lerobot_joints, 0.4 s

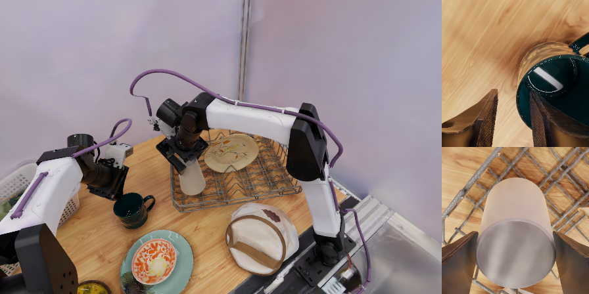R joints 29 116 111 -58 7 8, 416 -98 160, 45 10 -89, 32 -95 5, 66. L joints -18 126 114 -51 15 33, 474 123 107, 32 -38 -87, -81 -58 -4, 30. Camera -47 89 684, 60 -41 -68, -57 -82 0
{"right_j1.pos": 28.7, "right_j2.pos": 116.1, "right_j3.pos": 110.8, "right_j4.pos": -57.7, "right_j5.pos": 6.7, "right_j6.pos": 7.8, "right_grip.pos": 79, "left_j1.pos": -18.2, "left_j2.pos": 126.2, "left_j3.pos": 113.8, "left_j4.pos": -51.4, "left_j5.pos": 14.8, "left_j6.pos": 33.4, "left_grip.pos": 35}

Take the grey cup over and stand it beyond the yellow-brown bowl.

{"right_j1.pos": 28.1, "right_j2.pos": 112.9, "right_j3.pos": 123.1, "right_j4.pos": -71.5, "right_j5.pos": 2.3, "right_j6.pos": 12.9, "right_grip.pos": 31, "left_j1.pos": -15.7, "left_j2.pos": 121.0, "left_j3.pos": 119.8, "left_j4.pos": -60.8, "left_j5.pos": 23.5, "left_j6.pos": 27.0, "left_grip.pos": 55}
